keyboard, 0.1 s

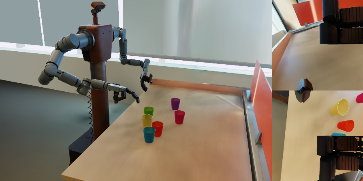R -91 635 1495, -10 99 -11, -78 0 62, 144, tips -78 -42 124, -125 -203 92, -100 -217 86, -14 -82 62, 6 -92 53. L 146 755 2263, 89 46 -3, -9 11 -99, 146, tips -81 47 121, -118 210 87, -92 222 82, -12 83 61, 8 92 53. Base. Head 0 37. Camera 842, 0 34 94, 100 0 0

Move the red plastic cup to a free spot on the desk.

L> x1 B 5 1 0.0
